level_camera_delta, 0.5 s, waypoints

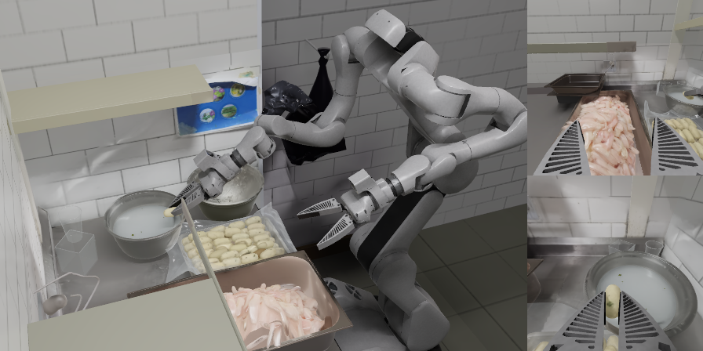R -274 1166 1522, -78 56 -27, -33 0 94, 23. L 126 1058 1285, -88 35 -32, -34 -1 94, 119. Camera 1345, 0 56 83, 100 0 0

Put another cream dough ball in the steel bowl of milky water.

R395571527509508472499
